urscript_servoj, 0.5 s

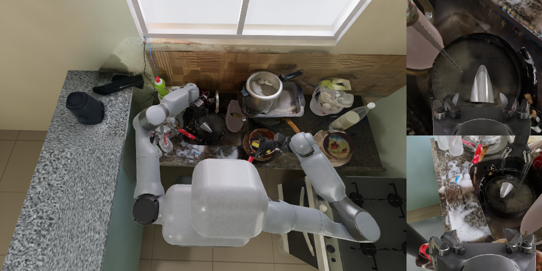R joints 53 -11 -86 122 40 -31 -64, 335 -233 167, 16 59 -79, 97 -26 0, 88. L joints 146 82 -74 -51 -44 -21 58, 566 24 7, -17 -30 -94, -73 68 -9, 79. Camera 13 9 1197, 35 1 -94, 3 -100 -1
servoj([0.9290, -0.1903, -1.5051, 2.1297, 0.6910, -0.5414, -1.1216]) # right
rq_move(4) # right
servoj([2.5489, 1.4291, -1.2844, -0.8857, -0.7660, -0.3693, 1.0051]) # left
rq_move(31) # left

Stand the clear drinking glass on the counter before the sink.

servoj([0.9212, -0.1881, -1.4997, 2.1297, 0.6906, -0.5414, -1.1221]) # right
rq_move(0) # right
servoj([2.5742, 1.4277, -1.3181, -0.8742, -0.7236, -0.3802, 1.0141]) # left
rq_move(28) # left
